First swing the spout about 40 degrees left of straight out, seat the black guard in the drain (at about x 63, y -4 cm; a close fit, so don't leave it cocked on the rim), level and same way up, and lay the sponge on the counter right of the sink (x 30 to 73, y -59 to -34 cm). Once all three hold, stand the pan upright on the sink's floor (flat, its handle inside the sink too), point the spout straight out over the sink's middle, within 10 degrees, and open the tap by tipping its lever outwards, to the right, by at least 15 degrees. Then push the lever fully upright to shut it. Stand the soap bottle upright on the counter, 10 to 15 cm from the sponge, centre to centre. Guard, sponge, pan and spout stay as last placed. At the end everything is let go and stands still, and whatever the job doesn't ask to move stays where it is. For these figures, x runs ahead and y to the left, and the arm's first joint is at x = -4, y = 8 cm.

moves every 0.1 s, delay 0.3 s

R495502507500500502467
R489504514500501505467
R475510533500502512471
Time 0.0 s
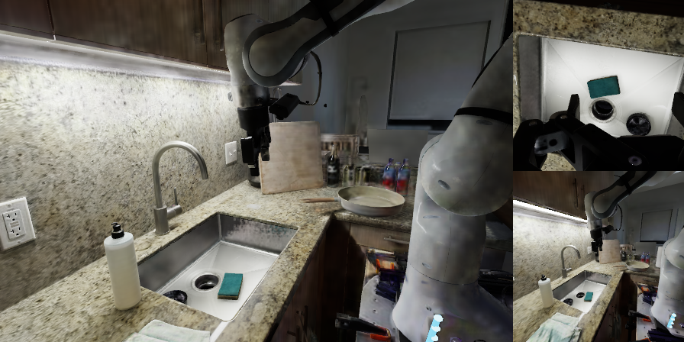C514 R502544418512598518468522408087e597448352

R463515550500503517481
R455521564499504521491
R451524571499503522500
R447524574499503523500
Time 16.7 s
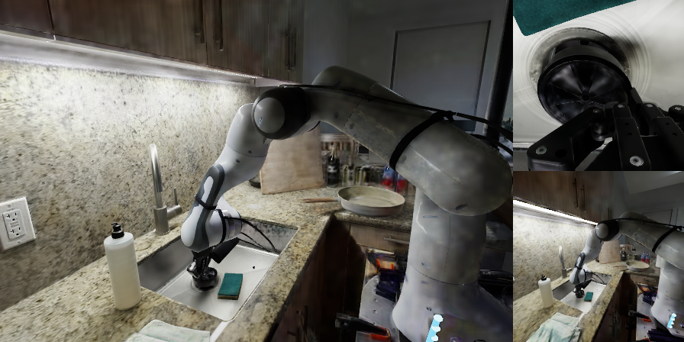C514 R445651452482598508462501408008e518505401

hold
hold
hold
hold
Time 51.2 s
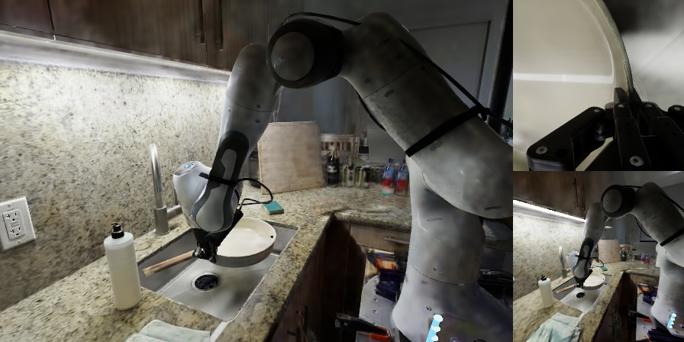C514 R463626441512595527453530417007e522480379

R506542500499502497493
R507530500499503497493
R508523500499503497493
R509514500499503497493
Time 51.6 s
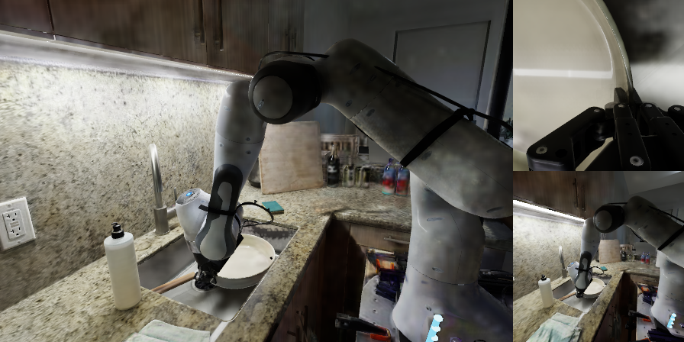C514 R462645441512596527454529416007e515493382

R511509499499503497493
R512505498499503496531
R513504497499503496531
R514504497499502496530
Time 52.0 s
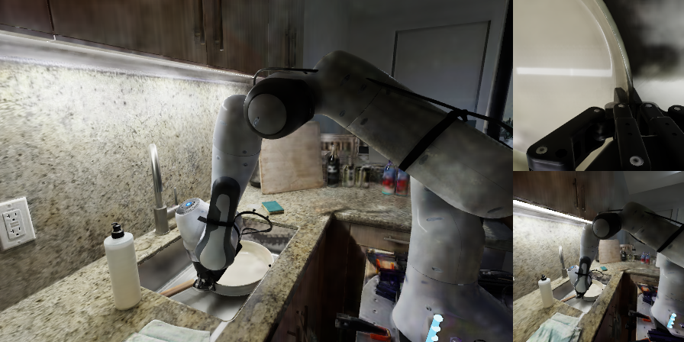C514 R461651441511596527453529417007e512499383

R520507495499503495520
R524512492498503494511
R523512491498502494500
R517510492498501496500
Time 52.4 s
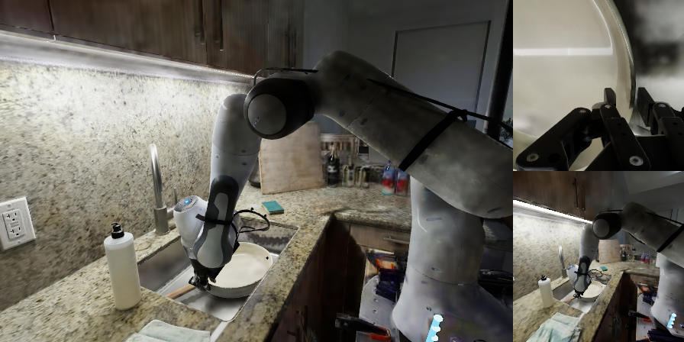C514 R458649443510596528453529417031e512499383

R510507494
R504504496
R500502499
hold
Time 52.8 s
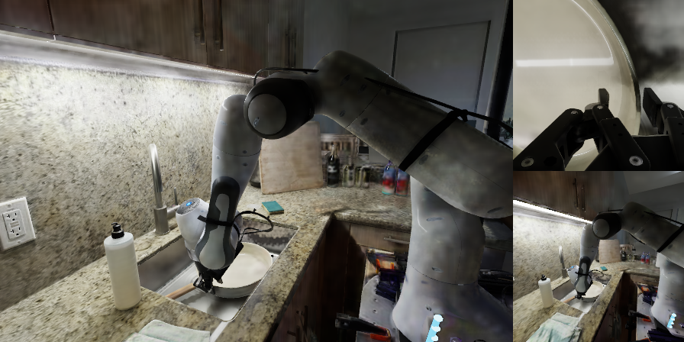C514 R463651441514595526452530418038e512499383

R498500502
R498500502
R498500502
R498500502
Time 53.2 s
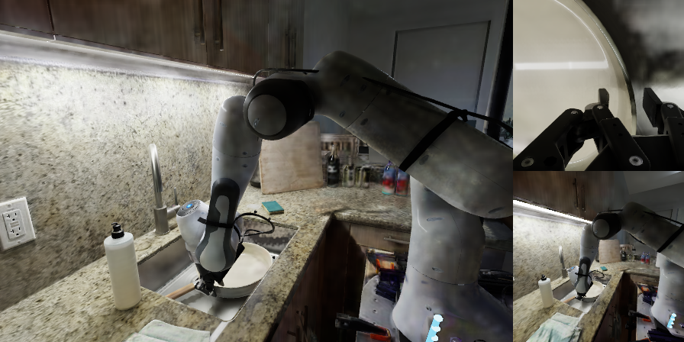C514 R464652440515596526452530417038e512499382

R498500502
R498500502
R498500501
hold
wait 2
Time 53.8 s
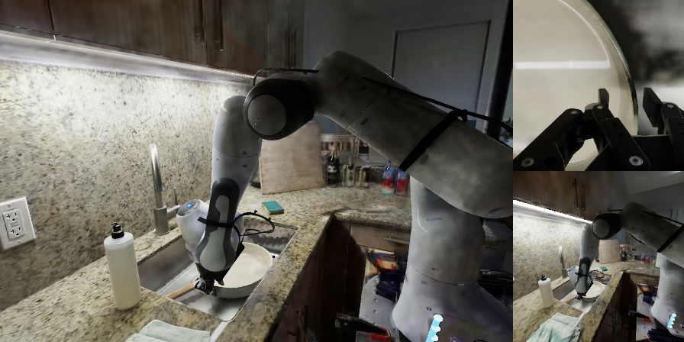C514 R464652441515595526453530417038e512499382

hold
R499493498
R498486496
R494464490
R492443484500501501500
R490423479499502505500
R493411474498504509500
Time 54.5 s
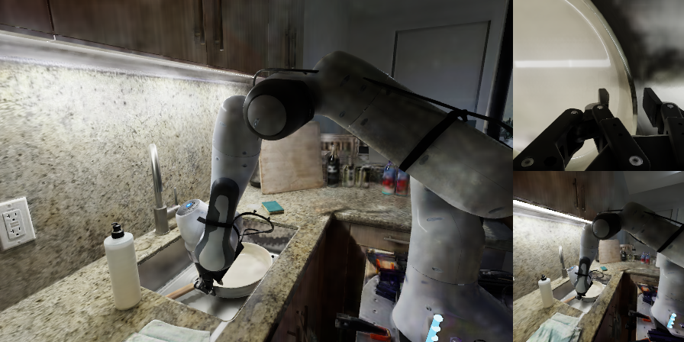C514 R463651441514595526453530417038e513498382

R497406471496505514500
R501406469495506517500
R502407469495507519500
R500410467495506521500
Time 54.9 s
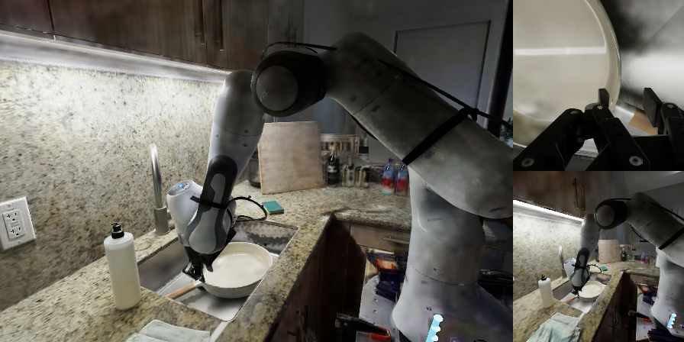C514 R455633438508596527451527417038e518487378

R497412467496506521500
R495413468497507521500
R491414472499507520517
R488414475501508520517
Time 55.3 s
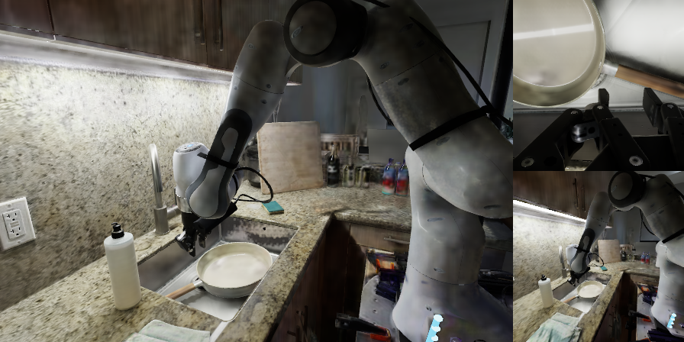C514 R451608433493597524443516419038e531469375

R485416481504508518514
R483417486507508517500
R481431494507507514500
R480444500507507511500
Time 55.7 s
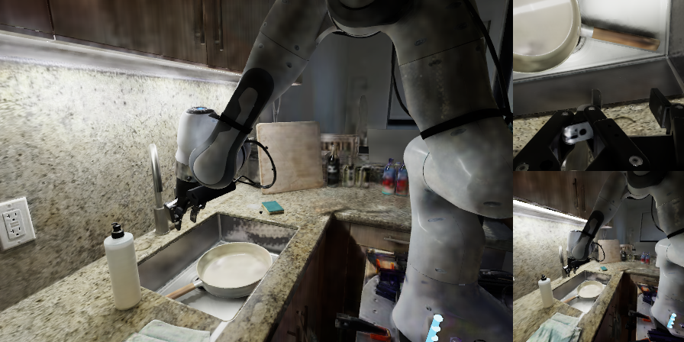C514 R444583428476594525437504423052e545458371

R479463510505505508491
R476476517504505505491
R473488524503503503494
R469497529502503501500
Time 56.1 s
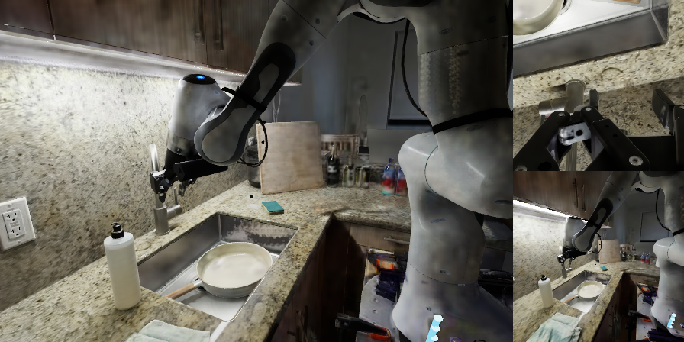C514 R437563426465587533432500426053e554453369

R472503526
R476506522
R483506513
R490504507
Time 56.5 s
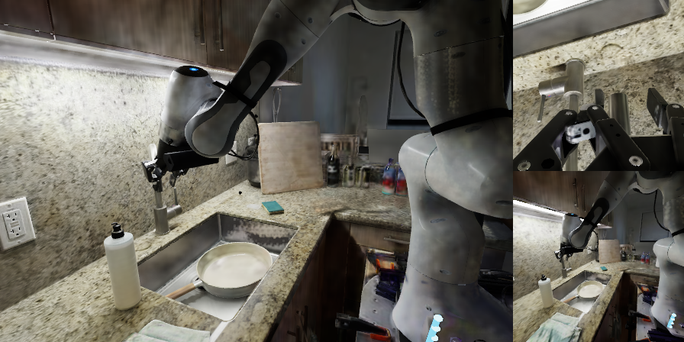C514 R430557432462585536430499429045e551454369

R495501502
R498499500
hold
hold
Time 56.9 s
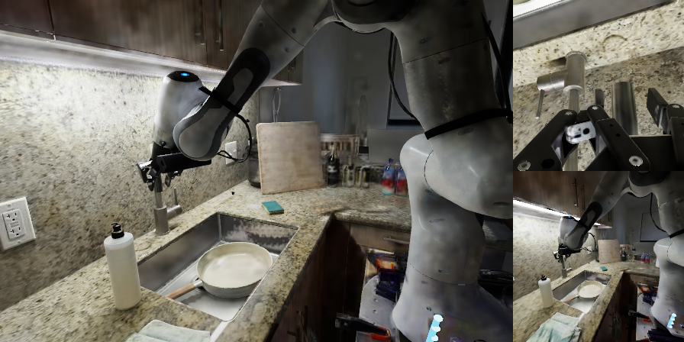C514 R425559437463585537429500429045e545457370

hold
hold
hold
hold
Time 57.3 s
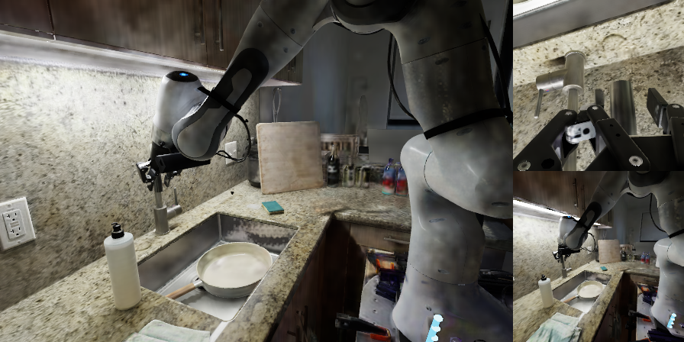C514 R425559437463585537429500429045e545458370

hold
R508499503500498500491
R515500507499496499491
R531500517498492498493
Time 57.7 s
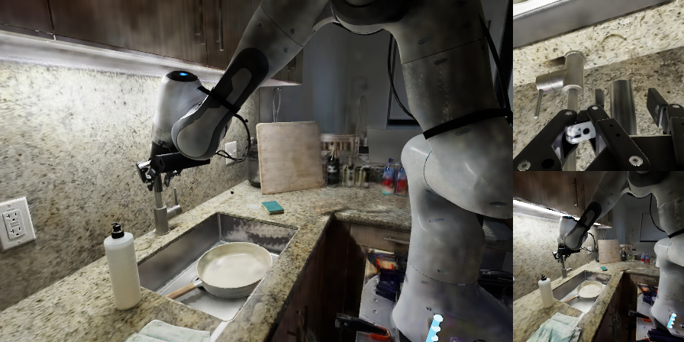C514 R425559437463585537430500429045e545458371

R544500524497489498500
R553498533497486497500
R557497541497485497500
R552497545498486498500
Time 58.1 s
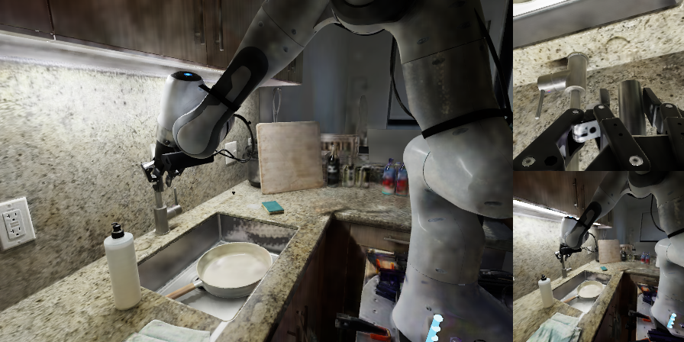C514 R428560440463587534433501426036e547457372

R545498545499487498500
R533498535500490498500
R523498525500493498500
R513499513500496499500
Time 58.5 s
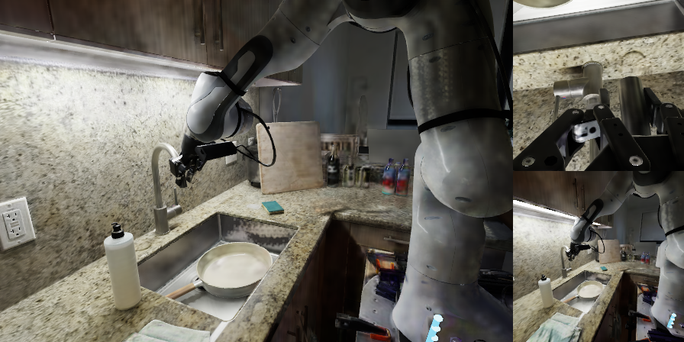C514 R441560452462589525445499417036e553455377

R506499506
R504499503
R503499502
R503499502
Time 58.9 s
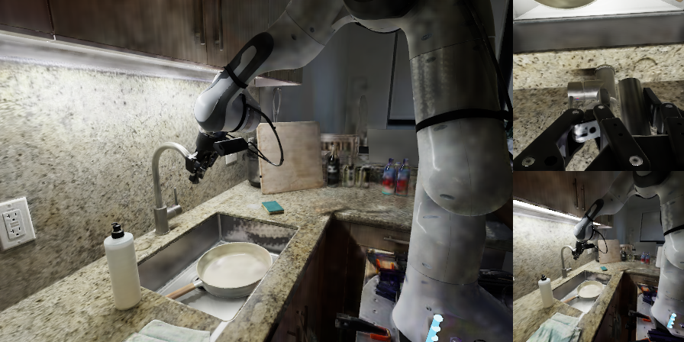C514 R448560459462590521451500413036e555454379

R503499502
R503499502
R503499502
R503499502
R503499502
R503499501
R502499501
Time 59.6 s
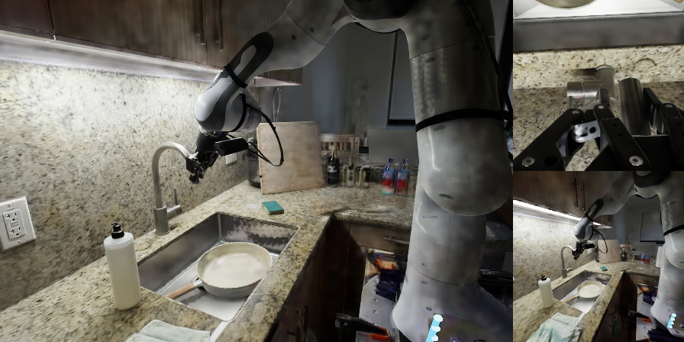C514 R448560459462590521452500412036e555454379

hold
hold
hold
hold
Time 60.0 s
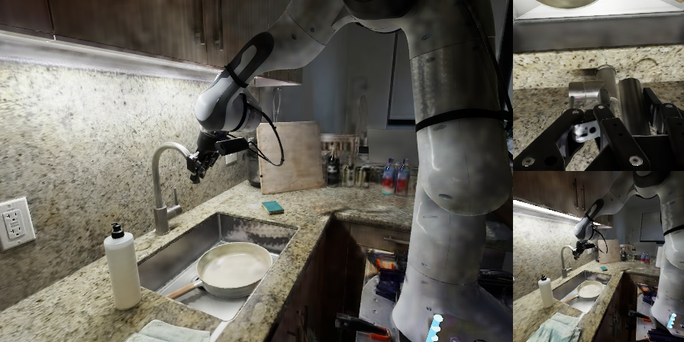C514 R448559460462590521451500413036e556454379

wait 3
R509501497500500500509
R518501494500500500509
R534503499501497500507
R545504505501494501500
R544507526502489503500
R531506526503490503500
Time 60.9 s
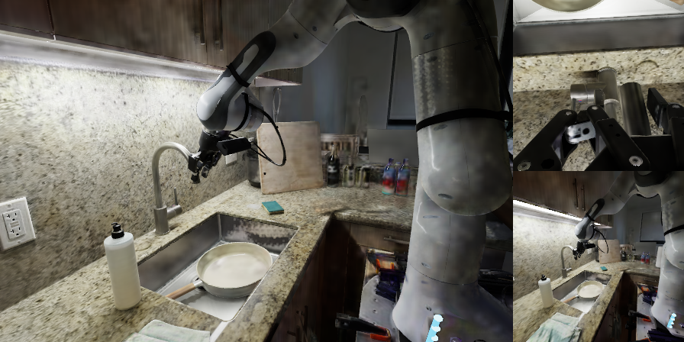C514 R451560459462590521451500413046e557454379

R524510541503486504500
R510514550503482505500
R501519562503478507500
R480522567503478509494
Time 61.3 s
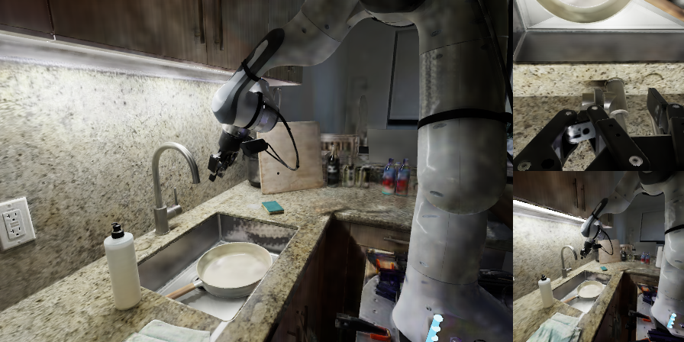C514 R464561466459589518459499409046e561452379

R462524566503478511494
R438526558502480514494
R421526551502482517500
R409527544502484519500
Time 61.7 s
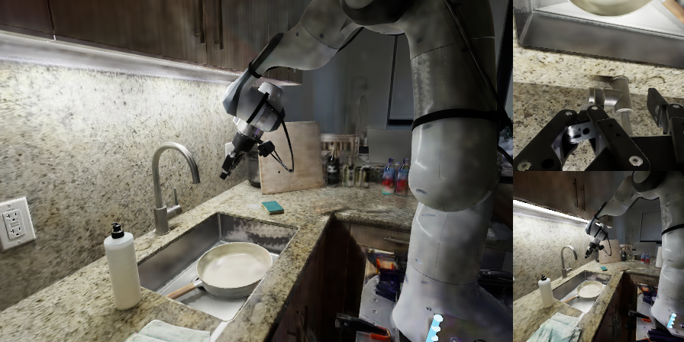C514 R469563480450586511478499403043e559456387

R404527540501485519500
R412529535501488516500
R421531531500491514500
R433533526500494511500
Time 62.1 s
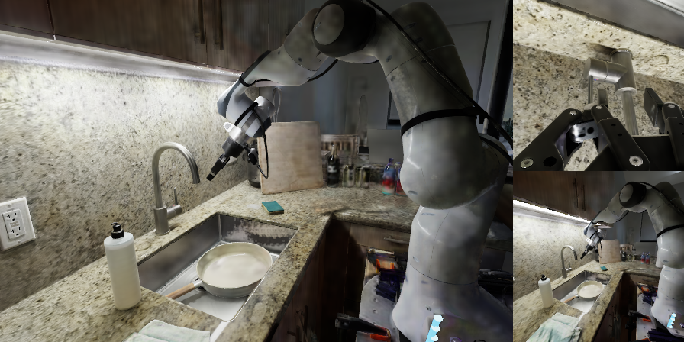C514 R450568491436577501496499400039e551467402

R441534521500496509500
R447535517500498506500
R451537513500499505500
R459534509
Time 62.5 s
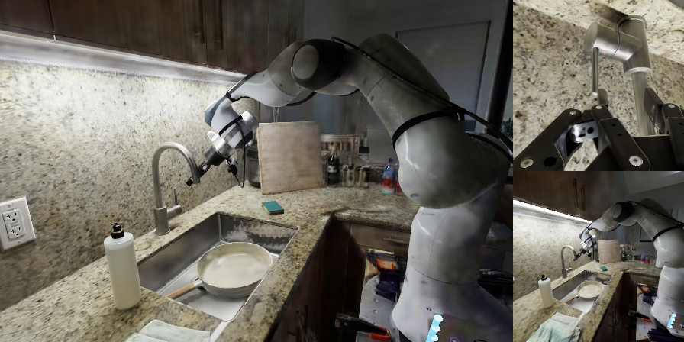C514 R432574495429570495506500400039e544481413

R466531508
R477524508
R484518507
R488516503
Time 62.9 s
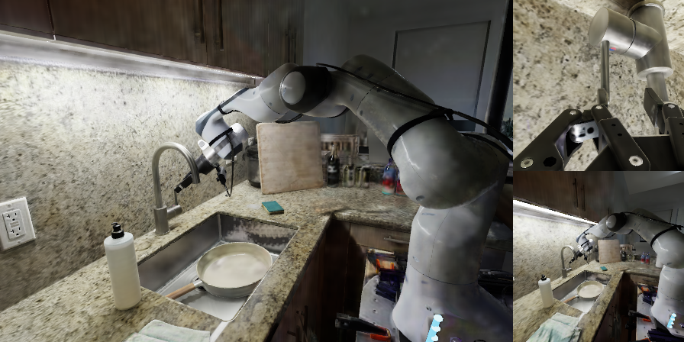C514 R418581497425566493509500400039e537495418

R492513503
R495513504
R496513504
R497512503
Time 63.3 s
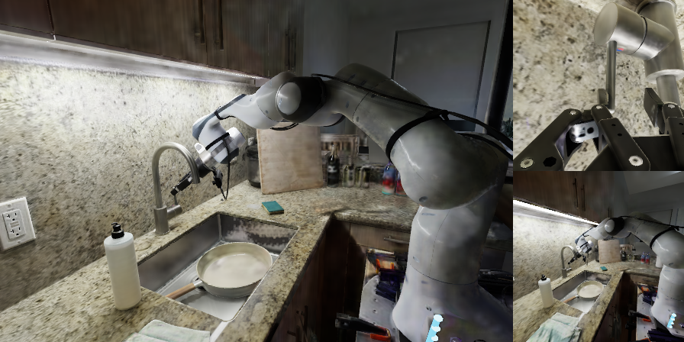C514 R415584498424565493509501400040e535500419

R497510502
R498505501
hold
R500498501
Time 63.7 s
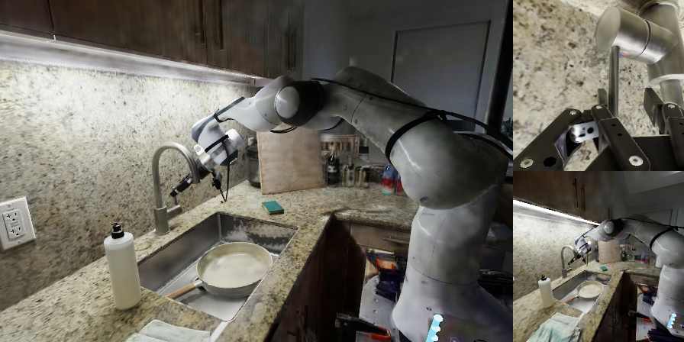C514 R414586499424565493509500400040e534503419

R501497501
R501498500
hold
R502500499
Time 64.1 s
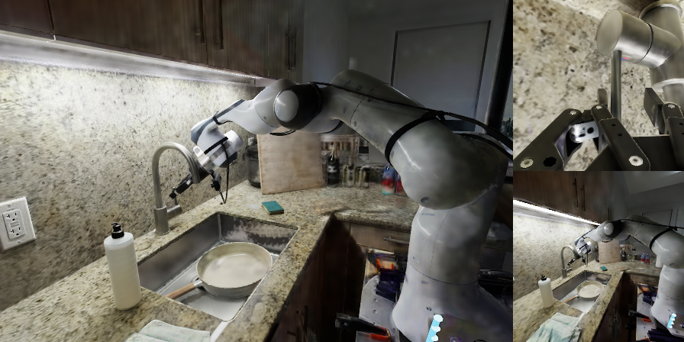C514 R413587499424565493508500400040e534505419

R502500499
R502500499
R502500499
R502500499
R501500501500500499480
R501500505500500499480
R501500504500500499463
R500500505500500500473
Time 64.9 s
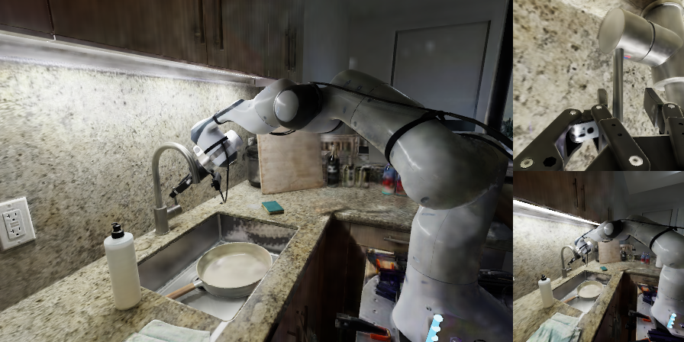C514 R413587500424565494508500400038e534505419

R499500500499499500483
R498500498499499500488
R498500498499499500488
R498500498499498500488
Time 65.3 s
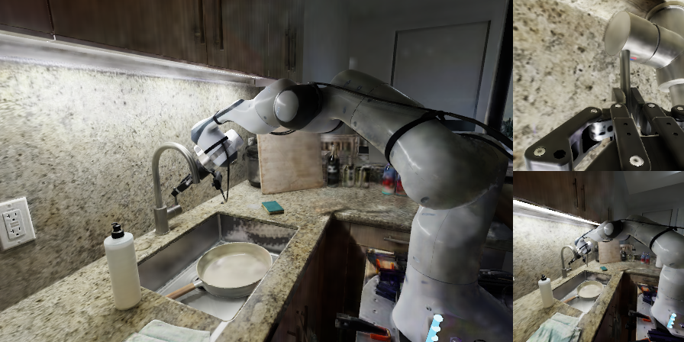C514 R414587501425566496507501400011e534505419

R498500498
R498500498
R498500498
R498500498
R499501500497499502490
R500502502494499504490
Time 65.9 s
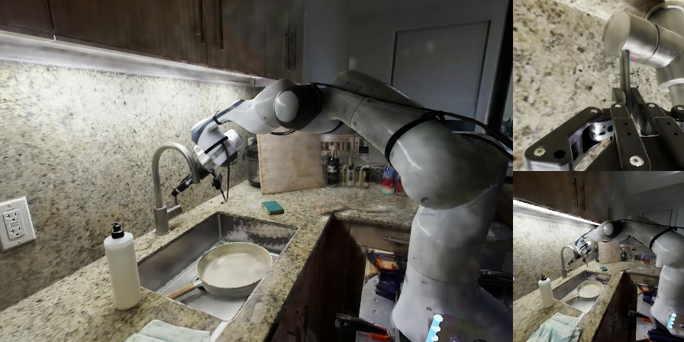C514 R414587501425566495507500400011e534505420

R502505506485500508490
R504508510478501512490
R505510514474501514490
R506512515474502515490
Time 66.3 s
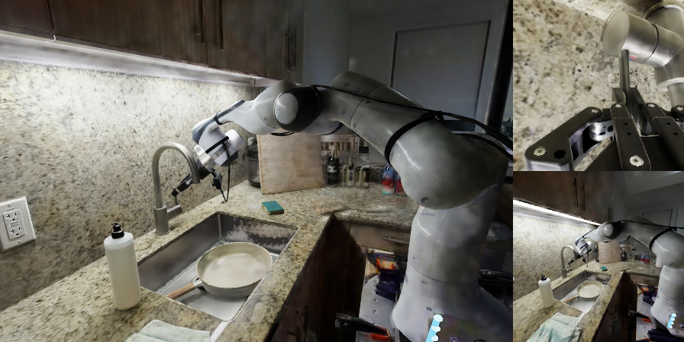C514 R414587501425565492509497400011e534507421

R505511514479502513490
R504509512484502510490
R502507510490502507490
R501505508494503505490
